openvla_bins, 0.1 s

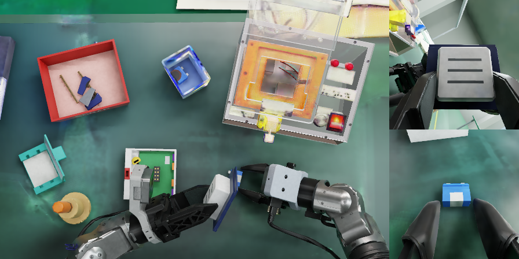R 86 87 847, -86 -14 49, 24 -96 15, 33. L 24 102 716, 90 -39 -20, -7 33 -94, 50. Camera 859, 1 -15 -99

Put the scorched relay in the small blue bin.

128 128 128 128 128 128 100 128 128 128 128 128 128 27
